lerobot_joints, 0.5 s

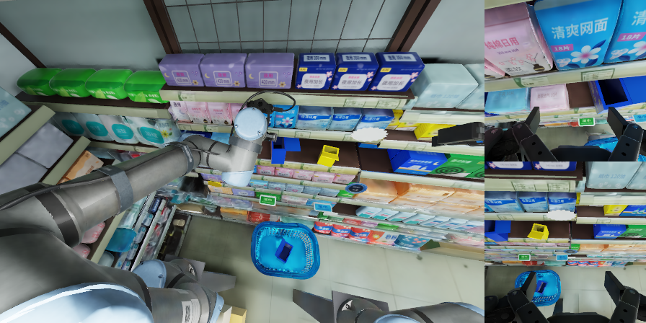R joints -72 -54 -111 -76 82 14, 375 -363 435, 50 1 -87, 2 -100 0, 88. L joints -104 -94 -121 -21 102 -6, 543 85 218, 59 5 -81, -6 -99 -11, 88. Camera 68 1 765, 53 18 -83, 19 -98 -10
{"right_j1.pos": -72.0, "right_j2.pos": -53.7, "right_j3.pos": -111.4, "right_j4.pos": -76.0, "right_j5.pos": 82.0, "right_j6.pos": 13.8, "right_grip.pos": 100, "left_j1.pos": -104.1, "left_j2.pos": -93.7, "left_j3.pos": -120.6, "left_j4.pos": -21.1, "left_j5.pos": 101.6, "left_j6.pos": -5.6, "left_grip.pos": 100}

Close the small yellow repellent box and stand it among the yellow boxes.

{"right_j1.pos": -72.0, "right_j2.pos": -53.7, "right_j3.pos": -111.4, "right_j4.pos": -76.0, "right_j5.pos": 82.0, "right_j6.pos": 13.8, "right_grip.pos": 100, "left_j1.pos": -128.1, "left_j2.pos": -110.3, "left_j3.pos": -124.8, "left_j4.pos": 4.5, "left_j5.pos": 114.2, "left_j6.pos": -24.5, "left_grip.pos": 100}
